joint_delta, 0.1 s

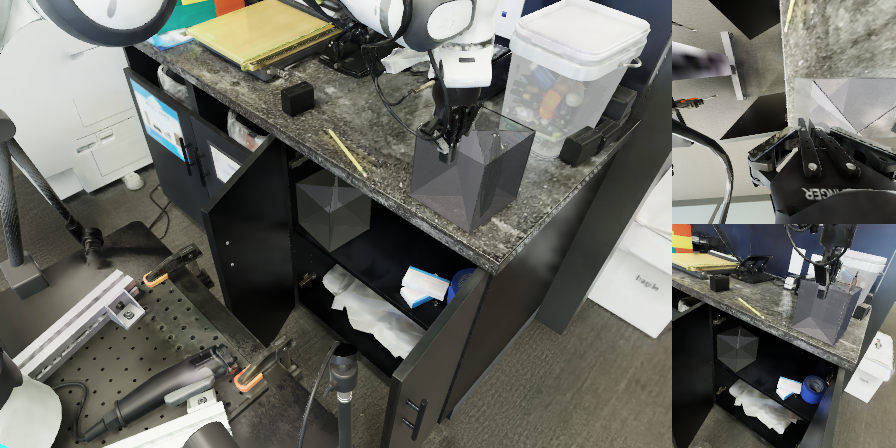R joints 5 46 -16 -74 9 121 80, 748 -90 522, 2 -4 -100, 100 0 2, 4. Camera 143 -474 1055, 47 52 -71, 74 -67 0

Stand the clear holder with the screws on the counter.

R483507514506520511480526
